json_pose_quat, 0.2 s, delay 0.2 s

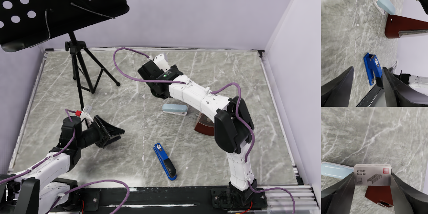R 405 -90 157, 71 -34 -61, 11 -81 57, 56. L 232 143 90, 60 -69 -40, 9 -44 89, 47. Camera -183 8 952, 53 -3 -85, -2 -100 2
{"right": {"position": [0.405, -0.090, 0.157], "rotation": [0.258, 0.883, 0.164, 0.356], "gripper": 0.056}, "left": {"position": [0.232, 0.143, 0.090], "rotation": [0.489, 0.811, 0.204, 0.248], "gripper": 0.047}}

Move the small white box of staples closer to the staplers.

{"right": {"position": [0.362, -0.048, 0.134], "rotation": [0.160, 0.899, 0.229, 0.336], "gripper": 0.054}, "left": {"position": [0.214, 0.123, 0.063], "rotation": [0.480, 0.795, 0.318, 0.193], "gripper": 0.046}}
